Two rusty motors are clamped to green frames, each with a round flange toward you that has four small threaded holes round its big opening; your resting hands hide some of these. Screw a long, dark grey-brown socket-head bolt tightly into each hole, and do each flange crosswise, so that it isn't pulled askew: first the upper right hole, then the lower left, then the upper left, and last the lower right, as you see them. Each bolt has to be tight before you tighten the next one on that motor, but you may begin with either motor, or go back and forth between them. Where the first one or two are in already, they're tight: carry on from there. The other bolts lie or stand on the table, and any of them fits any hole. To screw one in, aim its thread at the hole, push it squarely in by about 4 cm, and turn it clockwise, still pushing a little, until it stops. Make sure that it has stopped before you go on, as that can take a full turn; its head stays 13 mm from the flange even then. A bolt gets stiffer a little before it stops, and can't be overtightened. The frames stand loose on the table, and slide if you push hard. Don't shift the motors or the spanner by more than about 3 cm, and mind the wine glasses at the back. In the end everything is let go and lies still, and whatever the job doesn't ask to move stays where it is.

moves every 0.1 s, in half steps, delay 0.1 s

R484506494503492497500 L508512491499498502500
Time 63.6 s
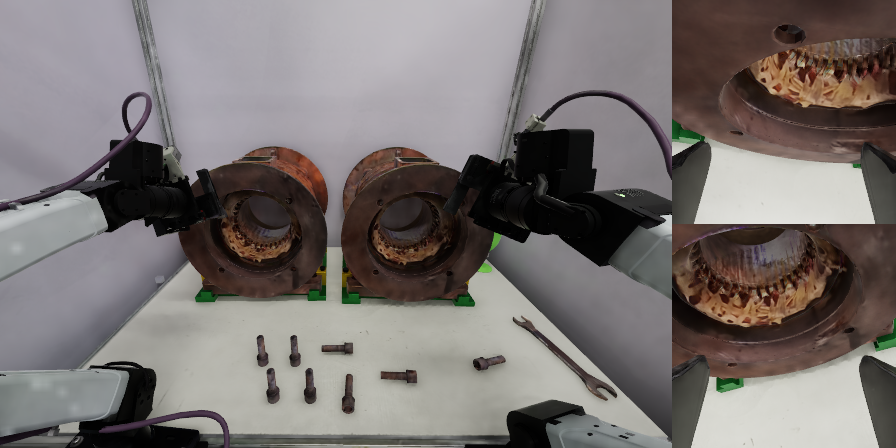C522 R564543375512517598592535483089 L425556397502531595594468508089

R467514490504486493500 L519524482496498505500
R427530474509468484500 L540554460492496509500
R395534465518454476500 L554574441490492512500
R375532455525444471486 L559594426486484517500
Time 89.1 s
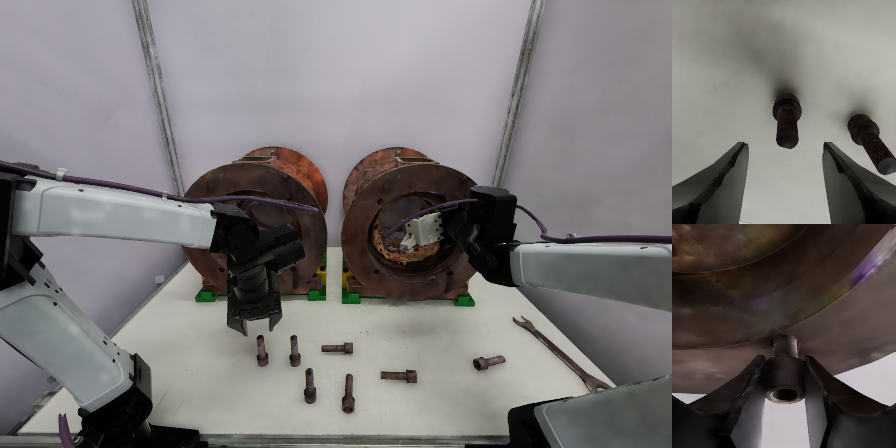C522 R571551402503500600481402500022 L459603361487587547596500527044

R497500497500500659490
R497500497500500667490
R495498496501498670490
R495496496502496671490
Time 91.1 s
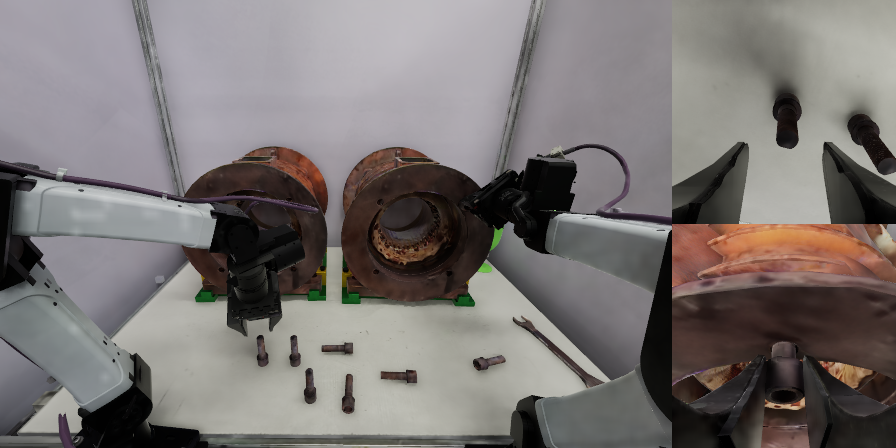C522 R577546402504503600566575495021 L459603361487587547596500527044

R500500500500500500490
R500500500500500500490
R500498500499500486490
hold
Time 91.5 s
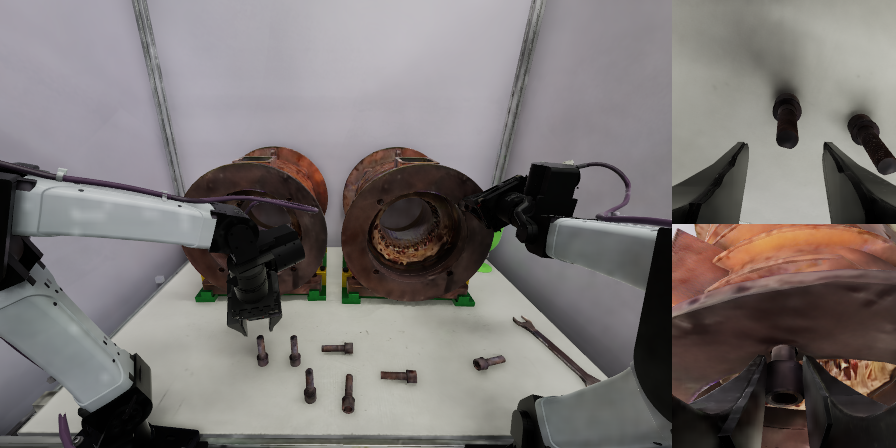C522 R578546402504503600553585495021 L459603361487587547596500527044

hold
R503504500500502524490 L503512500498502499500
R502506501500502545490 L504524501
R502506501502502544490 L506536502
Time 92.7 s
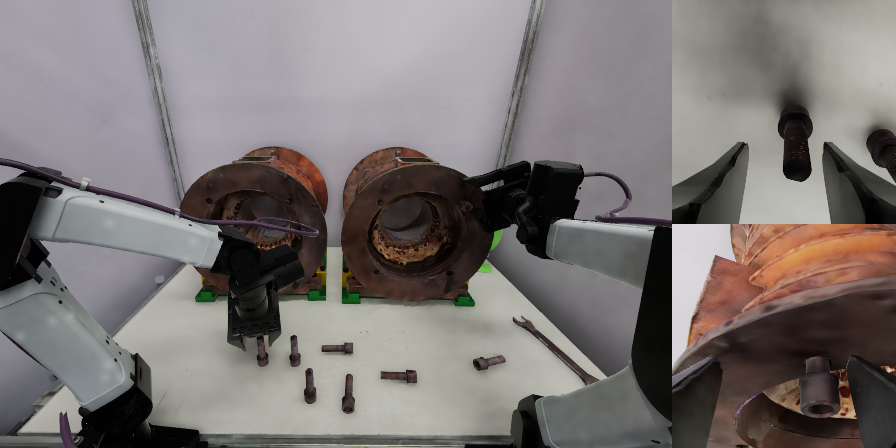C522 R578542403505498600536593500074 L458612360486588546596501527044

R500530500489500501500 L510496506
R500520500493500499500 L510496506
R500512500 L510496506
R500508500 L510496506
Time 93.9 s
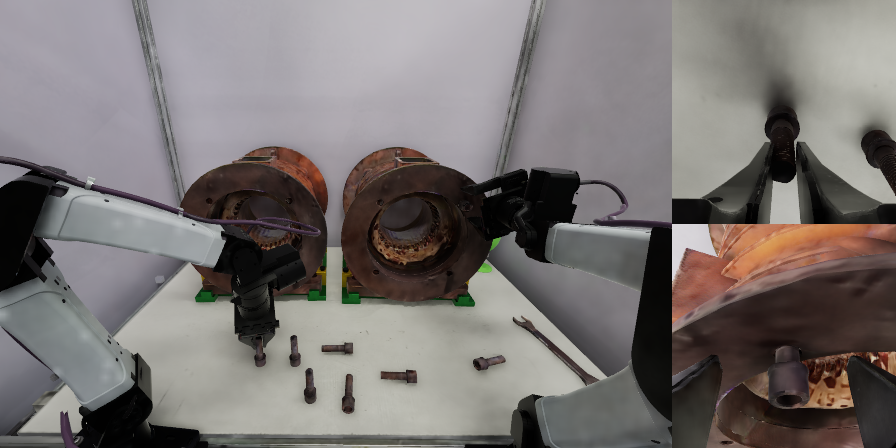C522 R578547402505503600535593496074 L459612361487588546596501527013

hold
hold
hold
R501500487 L498486499
R500498473 L498474499
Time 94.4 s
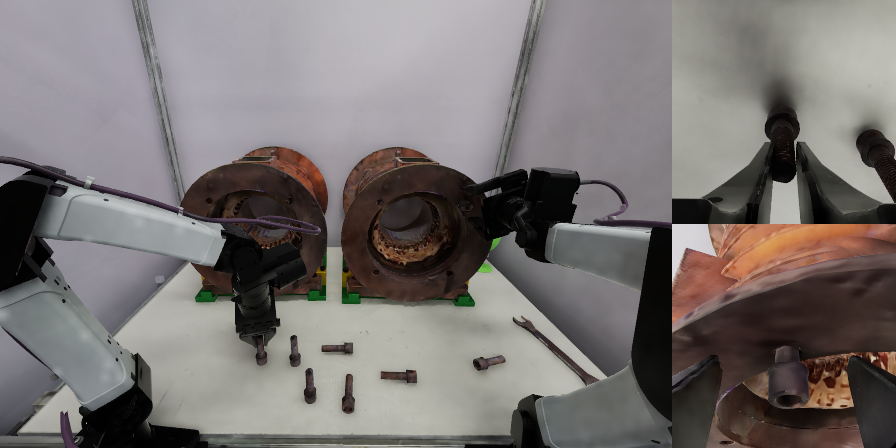C522 R578547402505503600535593495074 L460612361487588546596500527013

R488500450502496489500 L498444499
R481494430504492477500 L495420496
R460496431506482450500 L498408496492496491490
R445508439506476426500 L499410492485494484490
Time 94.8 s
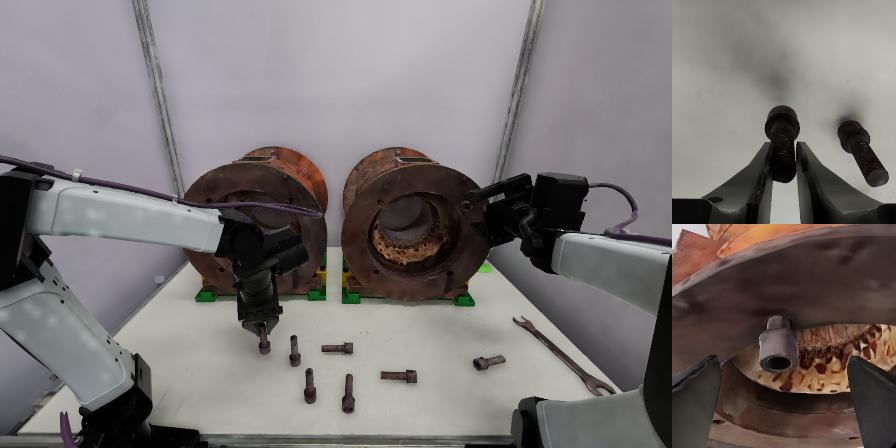C522 R577548396504502600541591497074 L462604362489587548596497527013

R429524454508470406500 L508434488468486464490
R419538462508466393500 L520454486454482447490
R412540464513464387500 L539468483444482427490
R415536461520464382500 L557470480440486413490
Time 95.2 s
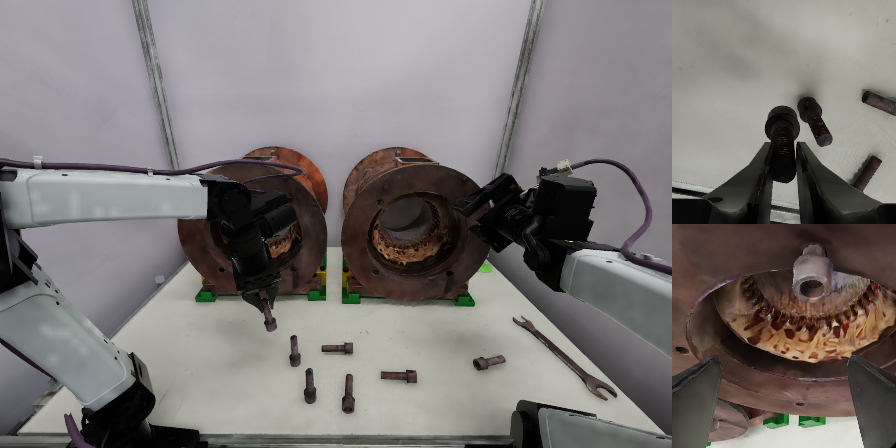C522 R567550388490499600574567508074 L463592365502593537591483539013

R416532459529466382500 L578462478443492400490
R418530458534468381500 L594452484448494392490
R419532459540470384500 L602446486452498384490
R423534460546472386500 L604446484450502380490
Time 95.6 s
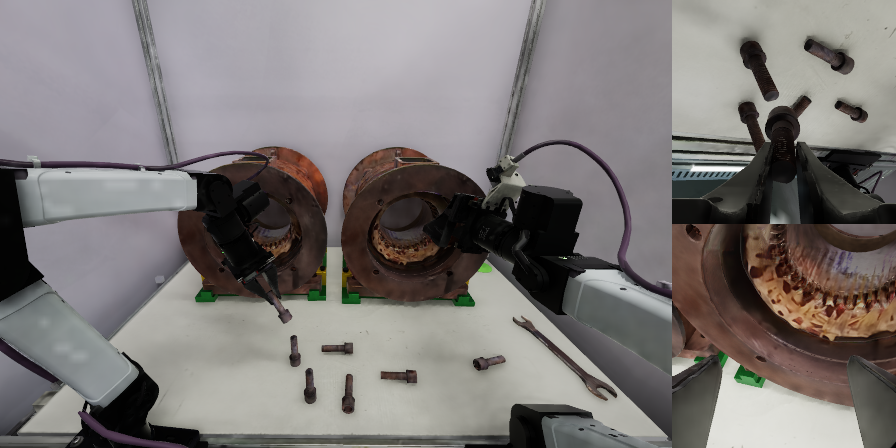C522 R551555381468497595593517533074 L469588366537592516573461556013

R428534464553476390500 L604440487453508380490
R430532465559478392500 L602432493456512380490
R425526464566480396500 L586434495466514396490
R425516464575480401500 L568436492475516412490
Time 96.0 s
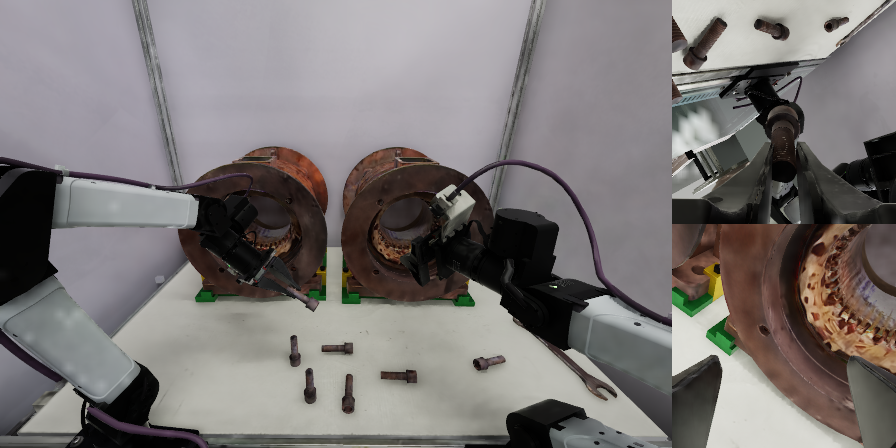C522 R536563373447499585578460548074 L480585366575567501548445568013

R424510463581482406500 L542442491486514437490
R424506466587482412500 L526450491491512455490
R418502463592482418500 L515464486492512469490
R412502464597482422500 L509478484493512478490
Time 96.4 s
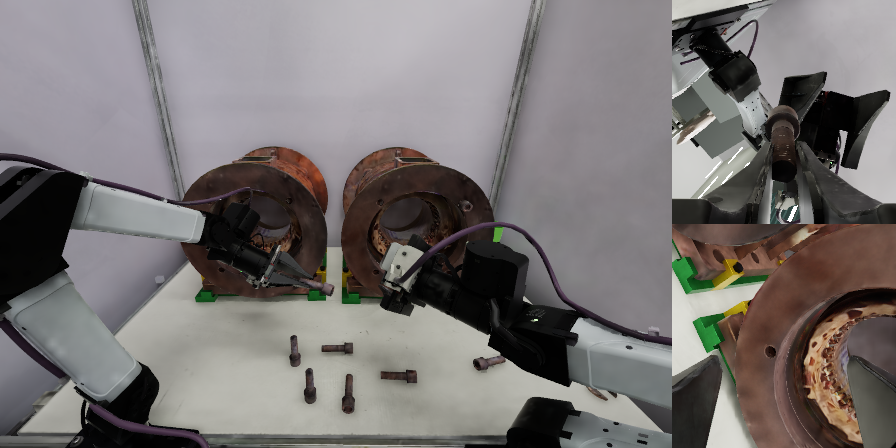C522 R521571365431499572540416537074 L486579368588547497535438571013

R408502462597482431500 L504486480492510482490
R406492458599482441500 L504490480492510485490
R427472468588486460500 L503490481493510486490
R446454474575490478500 L502488486495508488490
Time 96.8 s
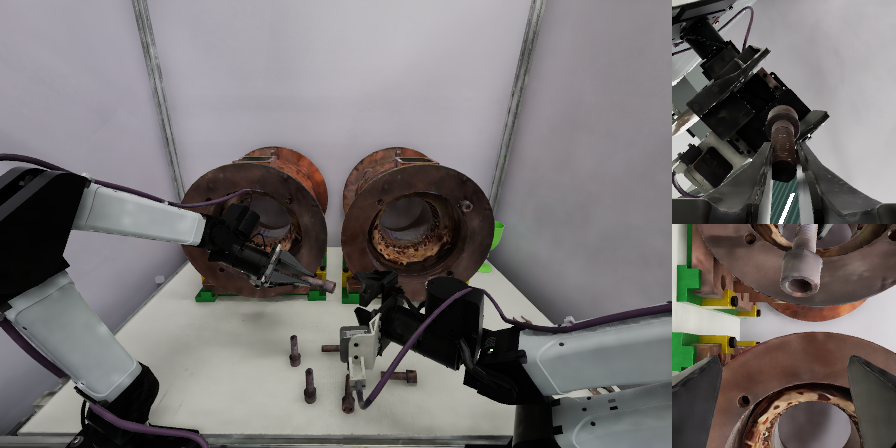C522 R505583358420507559495400505074 L487579367590543495533438571013

R476434487554496499500 L502488489497506492490
R490434494535500509500 L499494492497504495490
R498450496519502511500 L498496496
R500466497511502509500
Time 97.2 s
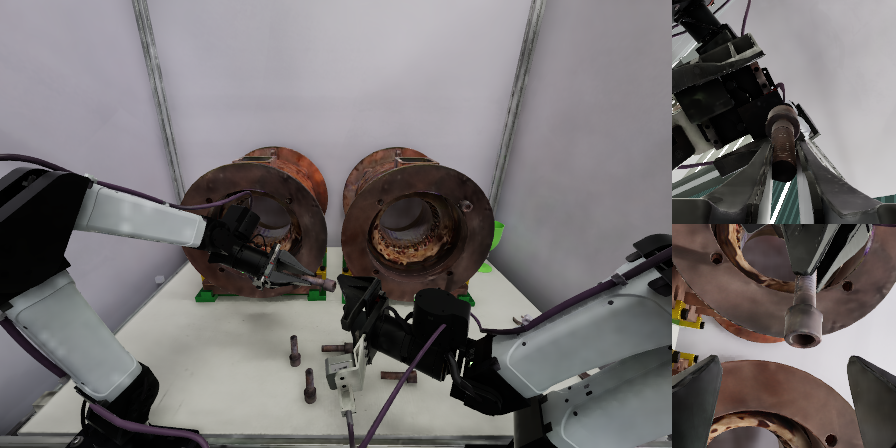C522 R500580356417500556486403480074 L487577366592538492532438571013

R500476497506502508500
R500480497503502508500
R500484497502502507500
R500490500
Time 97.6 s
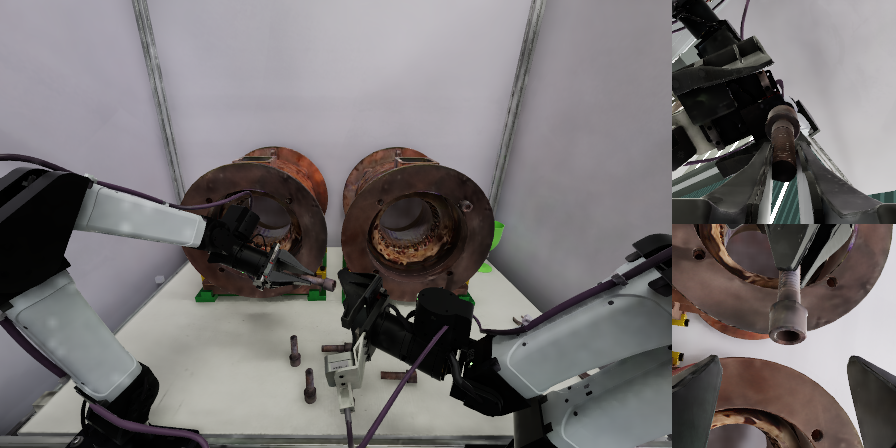C522 R500577356417496556488404477074 L487577365592538491532438571013

R502494501
hold
hold
hold
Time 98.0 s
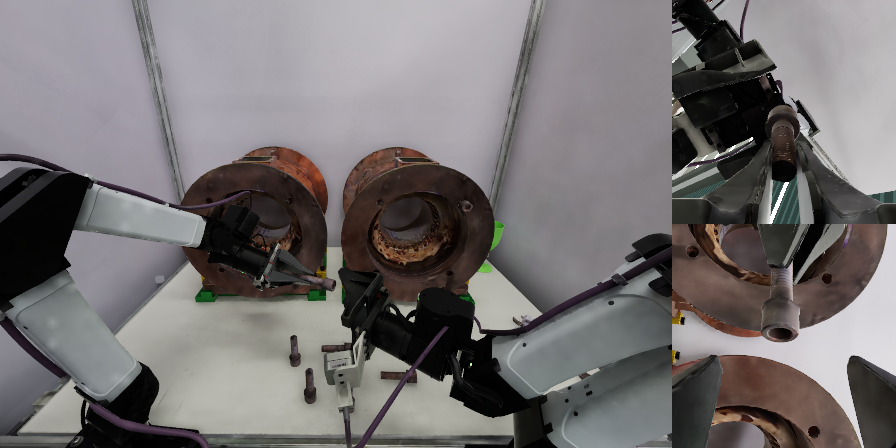C522 R500576356418495557489404476074 L487577366592538491532438571013

R490482502502498507500
R482464506505496512500
R470466511504494514500
R460470516502494513500
R456478520502496510500
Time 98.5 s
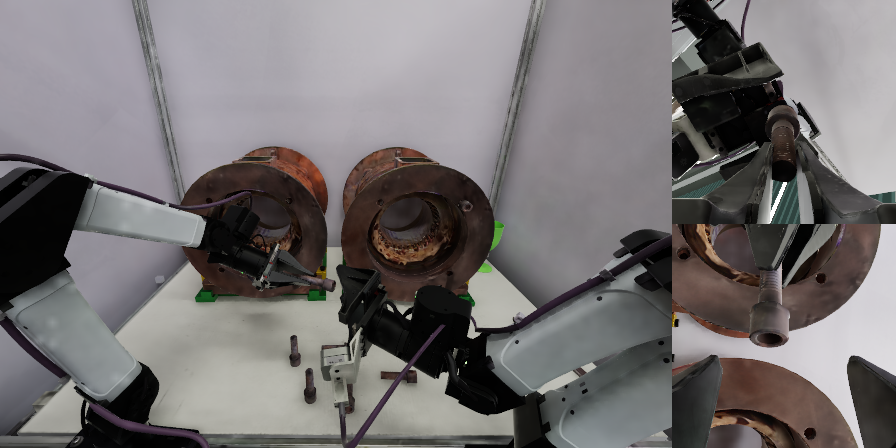C522 R498575357418493557491404475074 L487577365592538491532438572013

R456484520502496507500
R463486515502496507500
R471486512502496507500
R485500505500498503500
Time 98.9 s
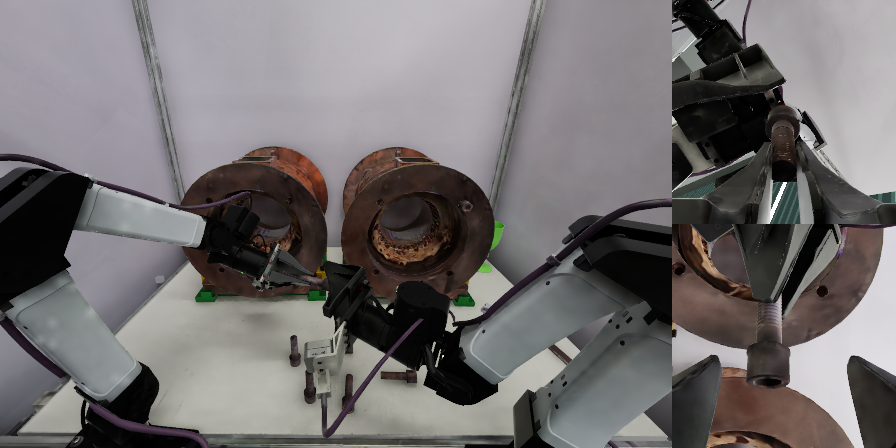C522 R493575360418492557492403475074 L487577365592538491532438572013

R495514503497498497500
R497514500
R497512500
R497510500
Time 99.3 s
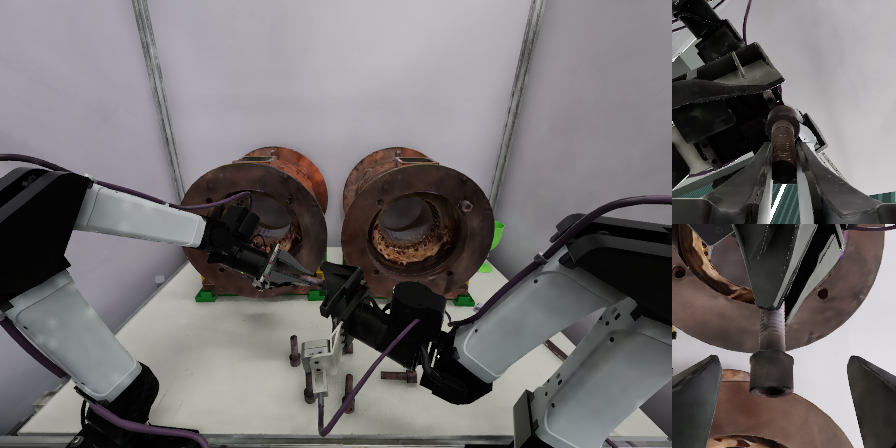C522 R492575360418492557492404475074 L487577365592538491532438572013

R497510500
R497510500497498497460
R497510500497498497460
R497510500497498497460
R497510500497498497464
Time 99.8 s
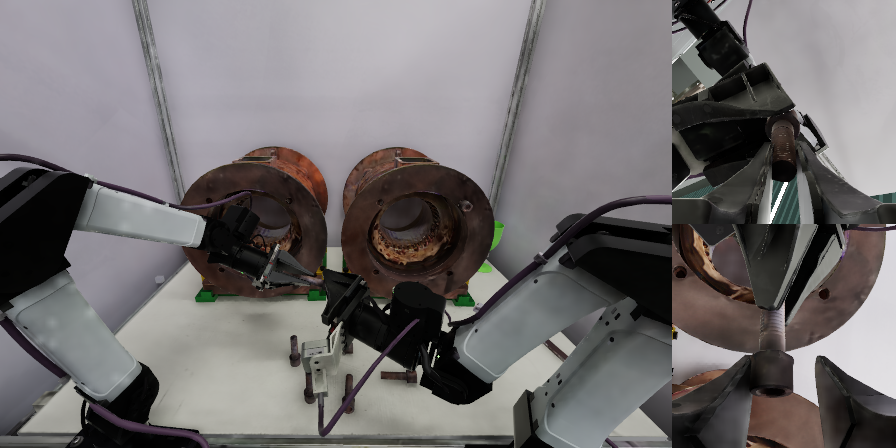C522 R492576360418492557492403476034 L487577365592538491532438572013

R497506500498498499469
R498496499502498501480
R498496499502498501480
R498496499502498501480
R498496499
R498496499
R497496497
R498496499
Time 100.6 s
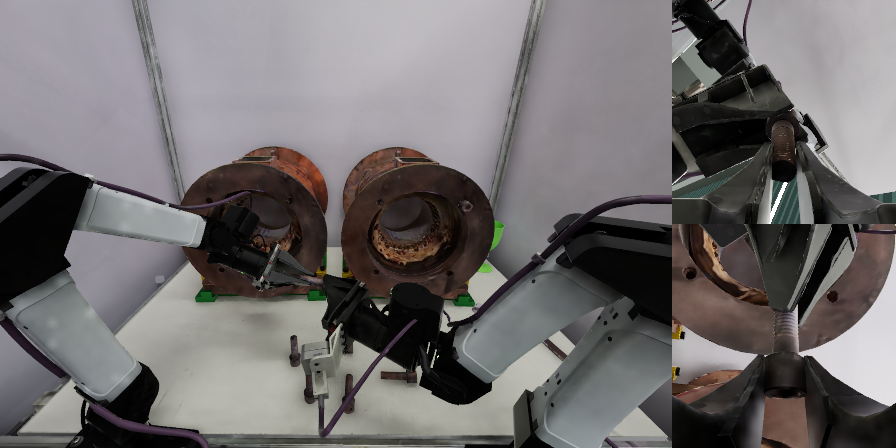C522 R492577360418494557491403477021 L487577365592538491532438572013

R498496499
R500496497
R500496497
R500496497
R500496497
R500496497
R500496497
R500496497
R500496497
R500496497
R500496497
hold
R498496499
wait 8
L502500501502500501537
L502500501502500501537
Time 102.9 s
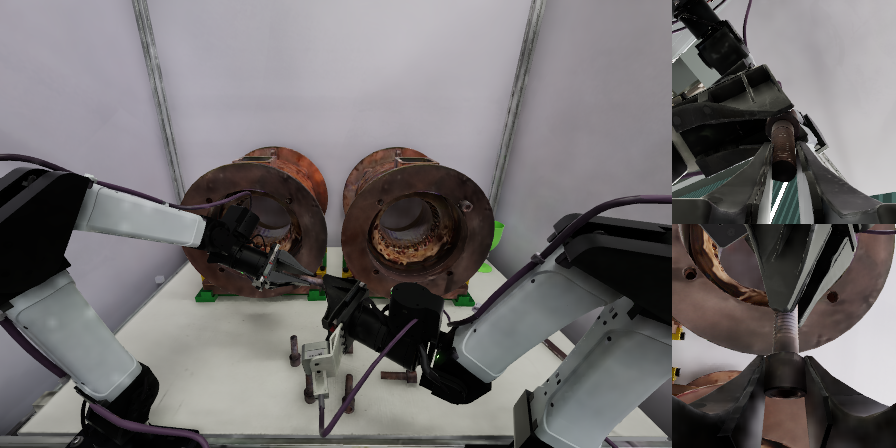C522 R492577360418494557491403477021 L487577365592538491532438572015

L500500500500500500533
R506498505 L498502496
R509498511500506500490 L498504493
R509498511500506500490 L499504492
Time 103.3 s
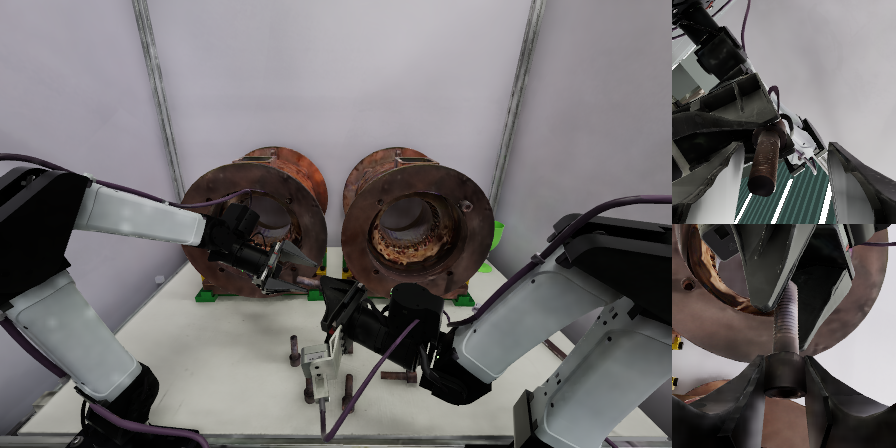C522 R491577359416494554492403476021 L487577367592539493532437571049

R508498509500506500490 L499504492
R509498508500506500490 L491502495
R508500509 L481498497
R510500506 L463494500497502500500
R511500502 L449488501497504503500
R520500496 L444486497499506520500
R528502492 L450488491500510537500
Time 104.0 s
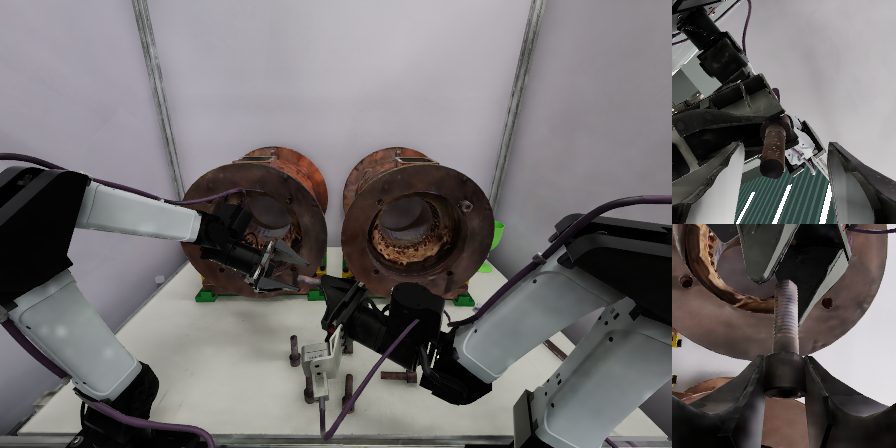C522 R491576359416493555492403476021 L482576369591541496532437571049

R548506499498504499490 L460508476503510566500
R566508510495508496490 L462530467505508595500
R593520539490522496490 L459548462514506612500
R612530557484534497490 L455554458521506622500
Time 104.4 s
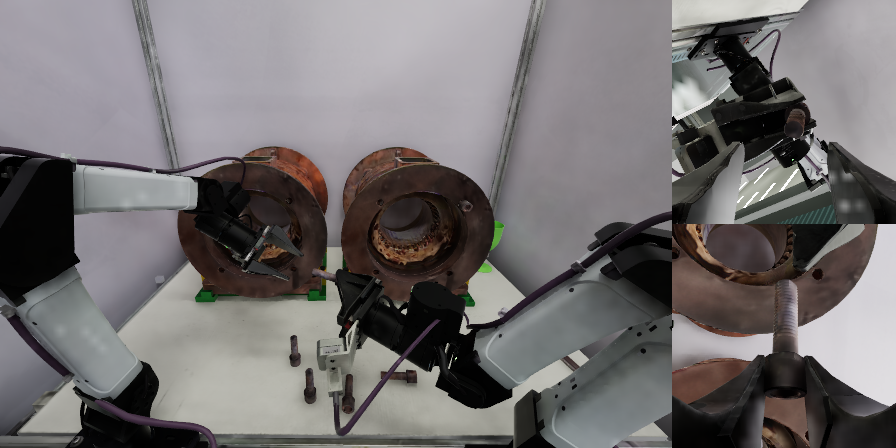C522 R500573360420489559494403474021 L479572369578563498549441564049

R606560579476556500490 L442562466533502624494
R597590590465574504490 L432564475543498622494
R572614591462594510490 L425562483555494614495
R560614592469610518490 L420552491564492606500
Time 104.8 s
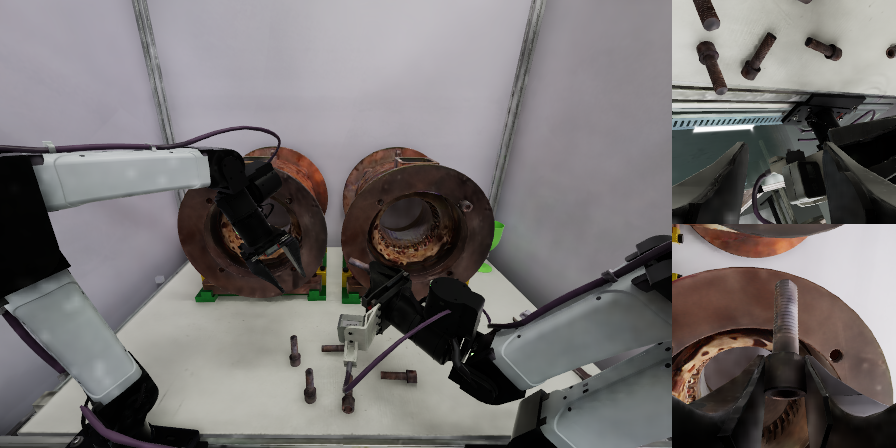C522 R516579372440494580489402484021 L478578362538592509579463548044

R544584583486618528490 L424538503560490584500
R538548578503624540490 L427526511554488566500
R538526563511608539490 L433516516537486546500
R539526547509588532490 L443508517525486532500
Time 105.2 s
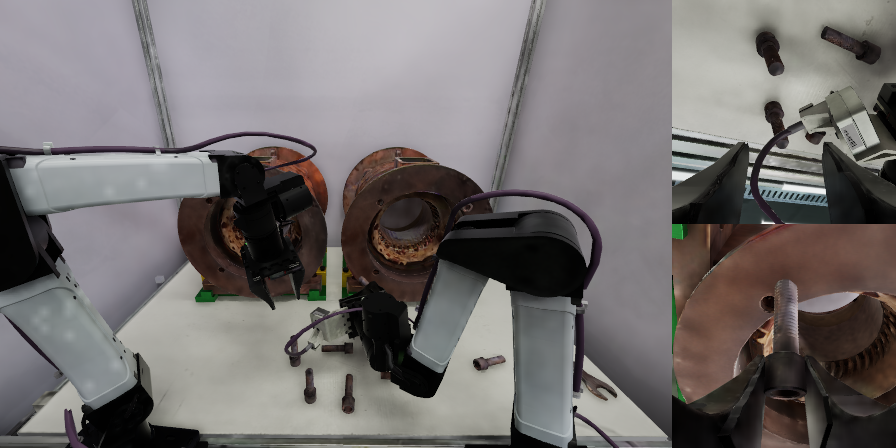C522 R519596386487504599487401502021 L474584359506595532591481538044

R537524524504556520490 L457504513516490522500
R531524516499534510490 L462504507510492516500
R523522507497518503490 L466504502505494515500
R513520506494512500490 L469504499504494514500
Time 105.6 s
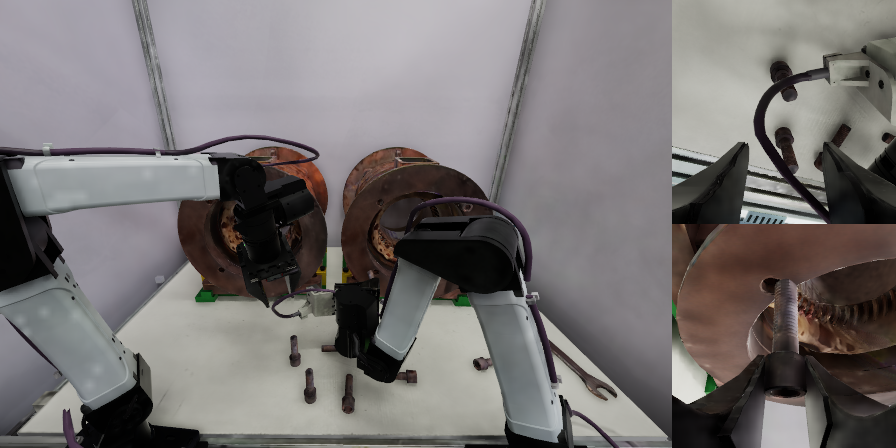C522 R522597391514499599499400499021 L471584361500592538590484540044

R505520504496506499490 L474504499504494511500
R499522504494504498490 L482504500503496508500
R499522504494502495490 L489502498
R499522504494502495490
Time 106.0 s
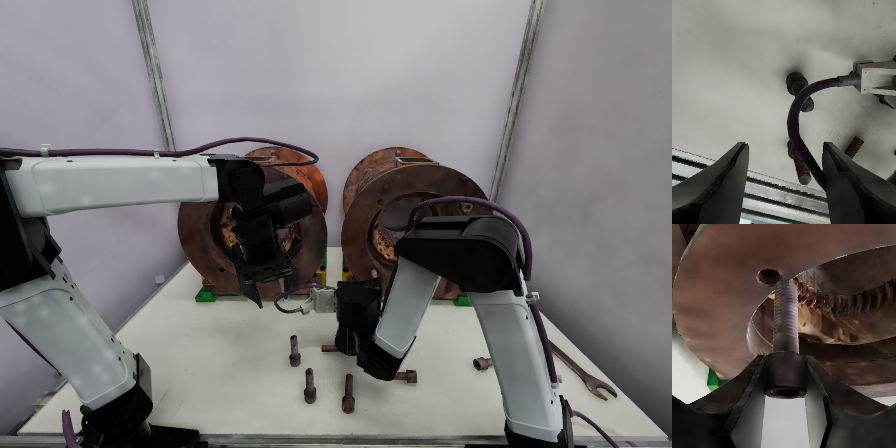C522 R523596391518499598502400499021 L468585361494591540590488542043

R497522503494502495490
R500518503494502495490
R502510501
hold
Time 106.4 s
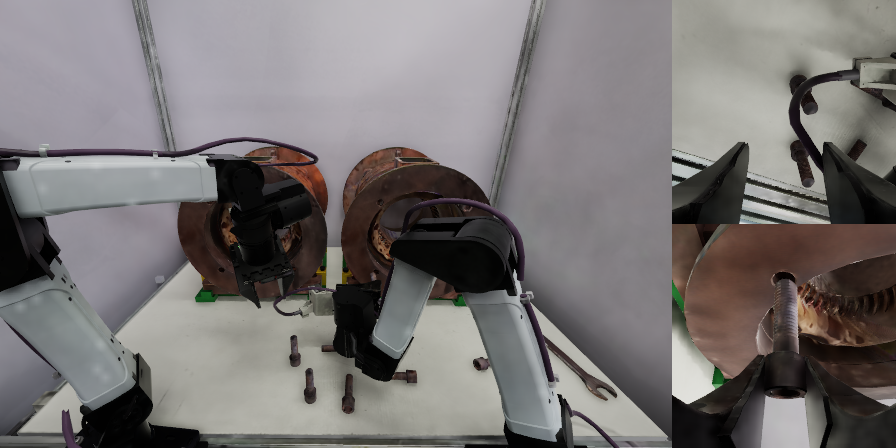C522 R523599392518501598500400501021 L467585361493591541590488542043

hold
hold
hold
hold
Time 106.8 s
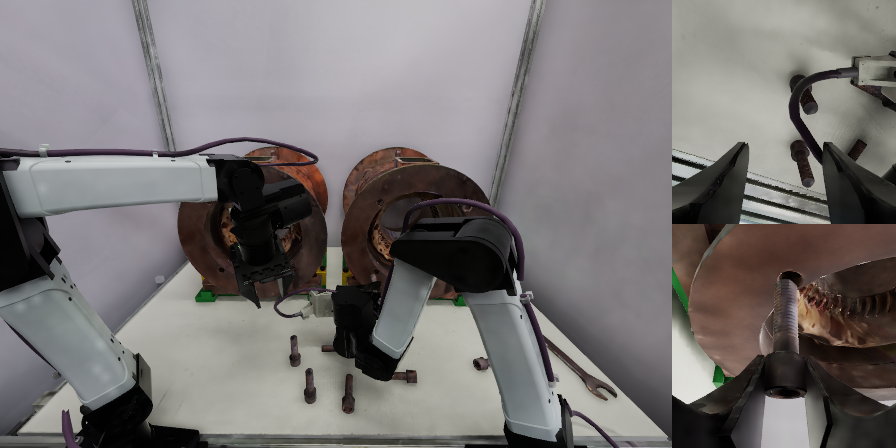C522 R523599392519502598499400502021 L467585361493591541590488542043

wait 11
R502496504502504501490
R502496510503510500490
R504498511503508500490
R506502511501506498490
R506514505497502495490
R505518504495502493490
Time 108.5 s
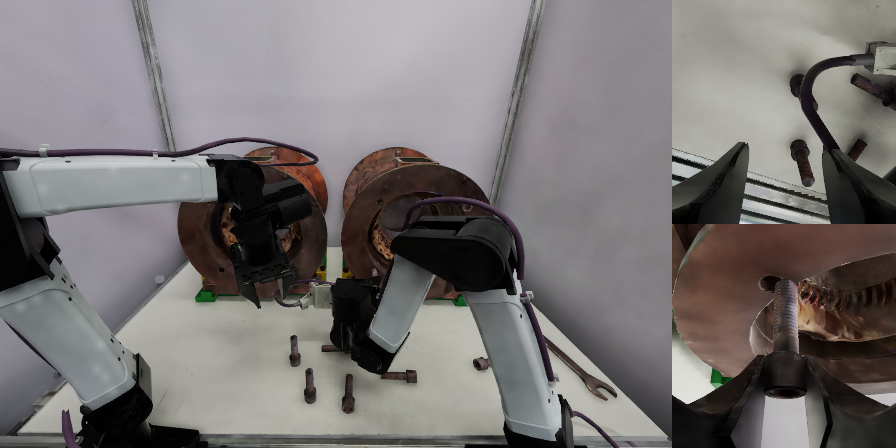C522 R523597394522499597503400499021 L467585361493591540590488542043

R500518503495500493490
R499516502497500492490
R499518502495498490490
R499518502495498490490
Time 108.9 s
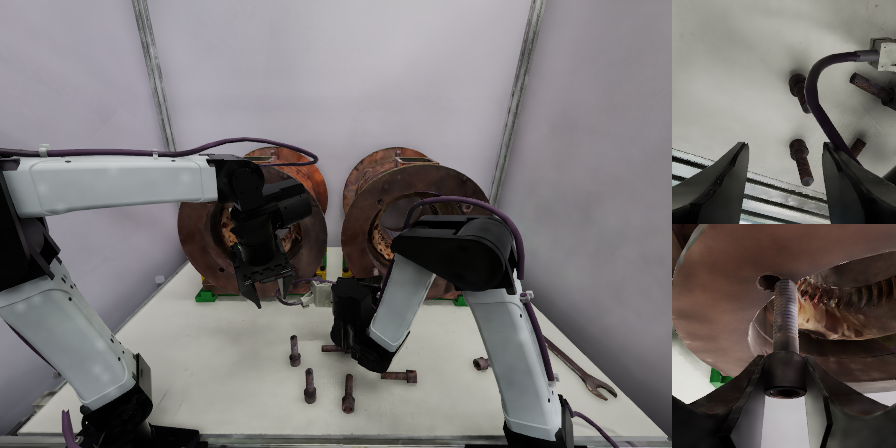C522 R524597394523499597503400498021 L467585361494591540590488542043

R499518502495498493490
R499516502495498493490
R499510502
R499504502
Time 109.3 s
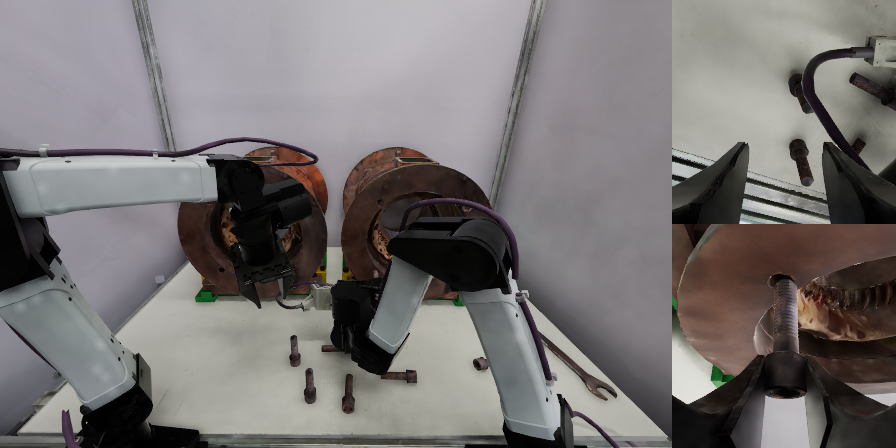C522 R524598394523500597501400500021 L467585361494591540590488542043

hold
R499504502500500500490
R499504502500500503490
R499504504
R499500504
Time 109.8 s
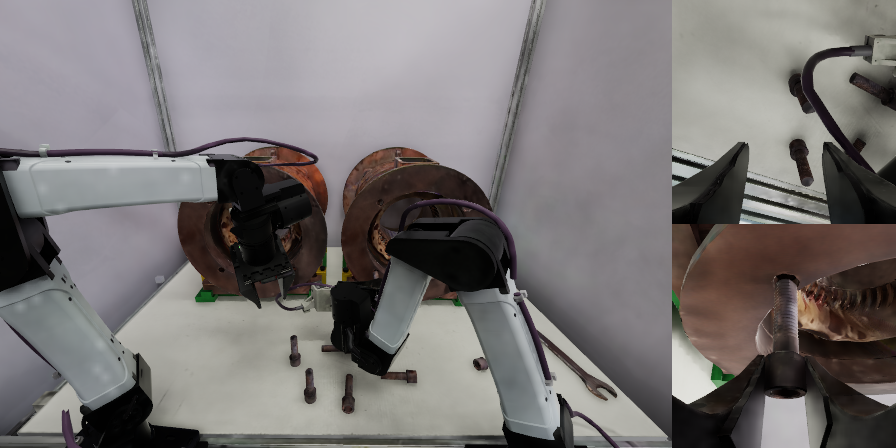C522 R524599394524500597500400500021 L467585361494591540590488542043

R498500506
R498500506
R496500505
R496500505
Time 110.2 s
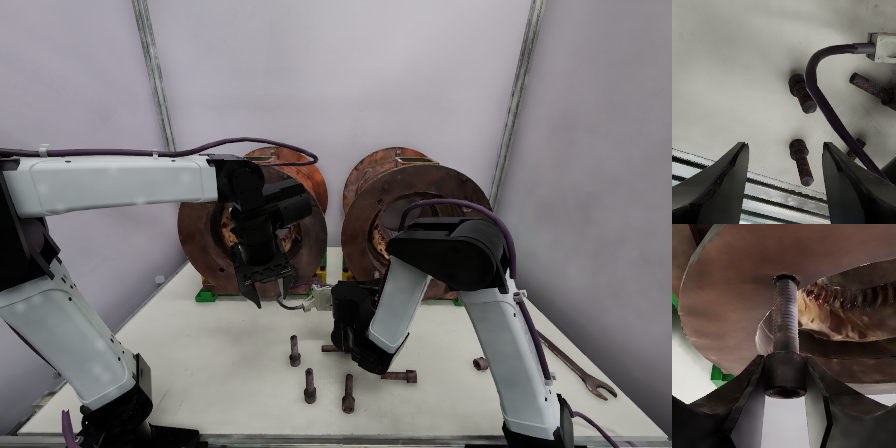C522 R525599395524500597500400500021 L467585361494591540590488542043

R496500505
R496500505
R499502504
R499502504
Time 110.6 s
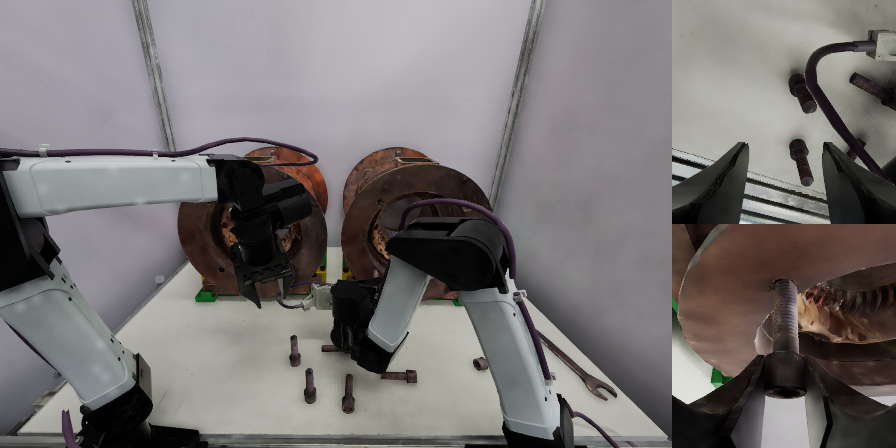C522 R524599395524500597500400500021 L467585361494591540590488542043

R499502507
R499500510
R499500513
R499500513
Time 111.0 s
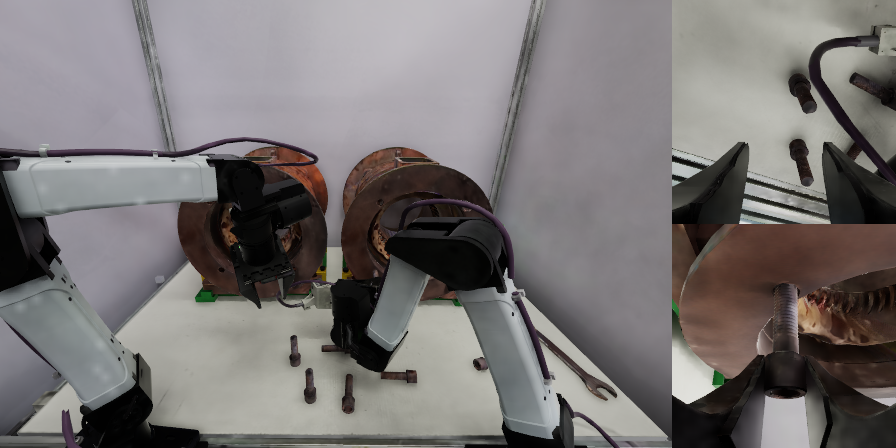C522 R524599396524500597501400500021 L467585361494591540590488542043

R500500516500498497490
R500500516500498494490
R498500517
R498500517
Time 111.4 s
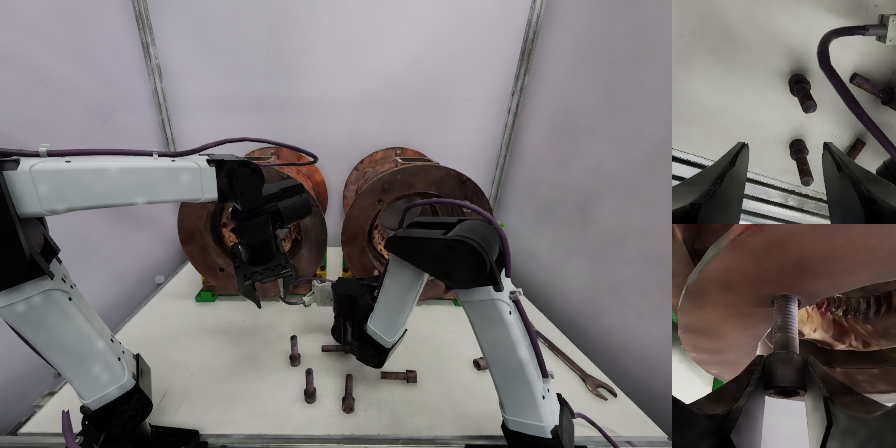C522 R525599399524500597501400500021 L467585361494591540590488542043

R500500500500500500490
R500500500
hold
hold
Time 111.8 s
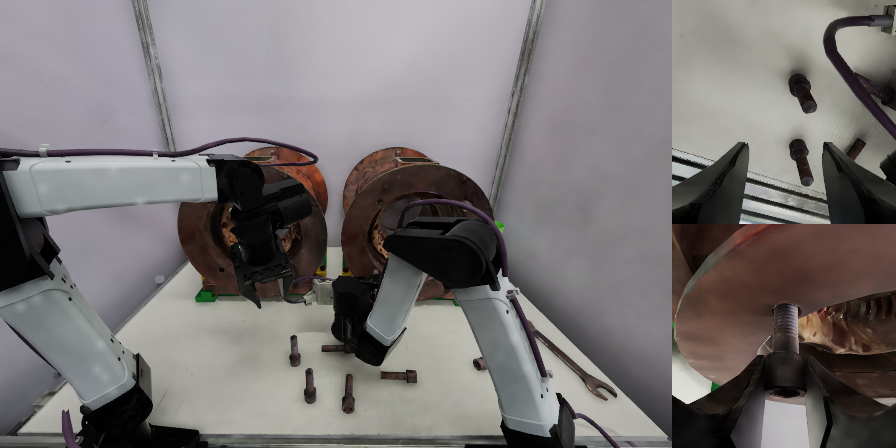C522 R525599400524500597500400500021 L467585361494591540590488542043

R500500503500500497490
R499498510498498496490
R499498510
R500498516
R498498517
R498498517
R498500517
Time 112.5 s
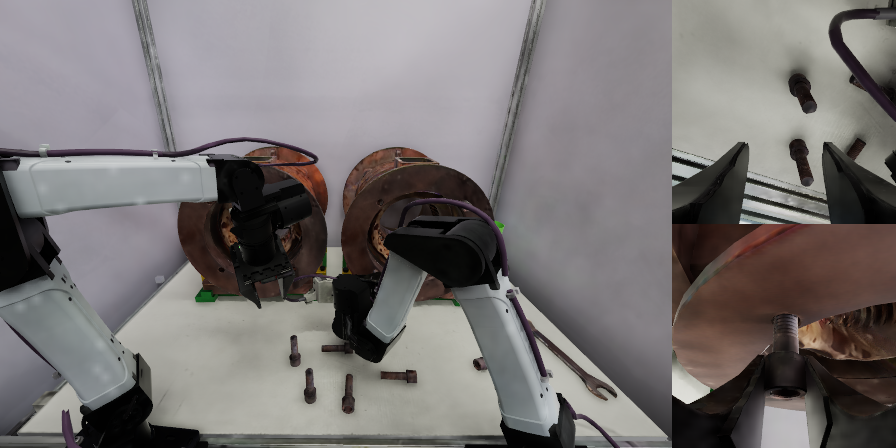C522 R525599402524500597500400500021 L467585361494591540590488542043

R498500517
R500500516
R498500511
R498502509
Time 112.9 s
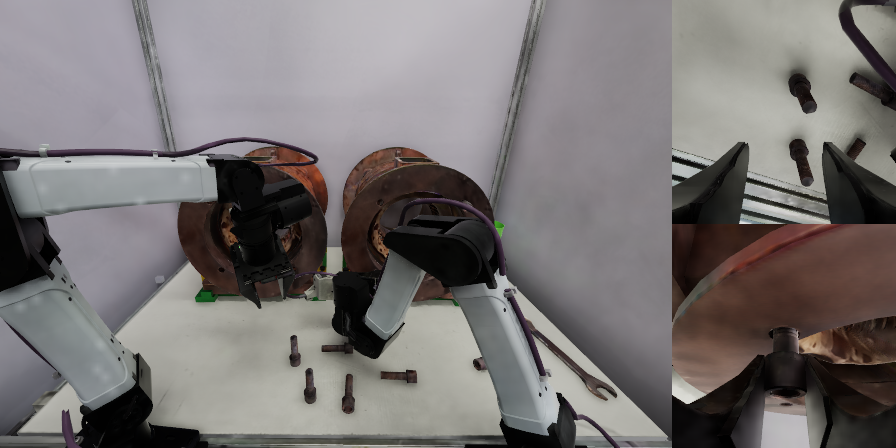C522 R525599404524500597501400500021 L467585361494591540590488542043

R498502509
R498502509
R498502509
R498502509
R498502509
R498502509
R499514504497498516490
R500526500494496537490
R499528502494496571490
R497530500492496594490
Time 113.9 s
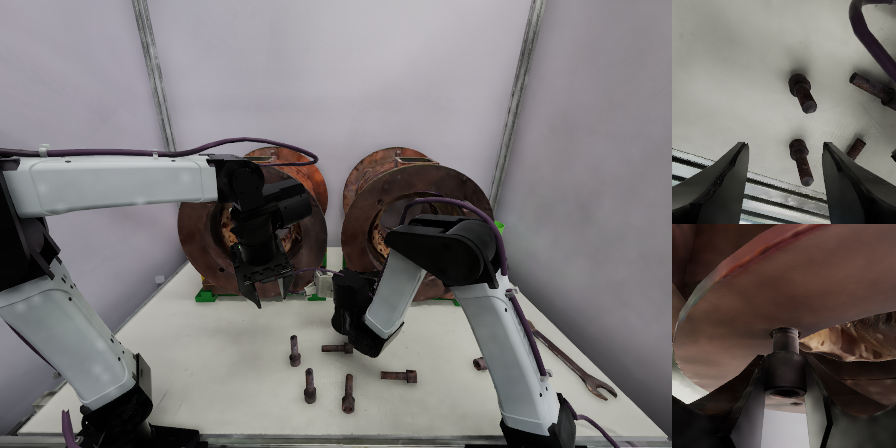C522 R525599404525501597511401498021 L467585361494591540590488542043

R496528499492496615490
R493526496493496629490
R490522496494496638490
R488518495497494643490
